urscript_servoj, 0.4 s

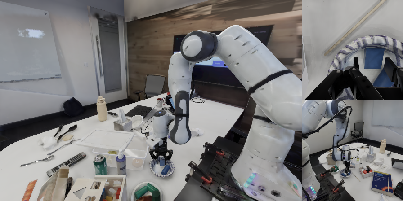R joints 7 46 -3 -136 -38 178 -84, 405 62 32, -4 -6 -100, -82 -57 7, 47. Camera 78 553 654, 62 -71 -34, -75 -67 3
servoj([0.1149, 0.7982, -0.0560, -2.3765, -0.6607, 3.1040, -1.4675])
rq_move(120)

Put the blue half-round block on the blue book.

servoj([0.1371, 0.8404, -0.0840, -2.3661, -0.6679, 3.1520, -1.4527])
rq_move(122)
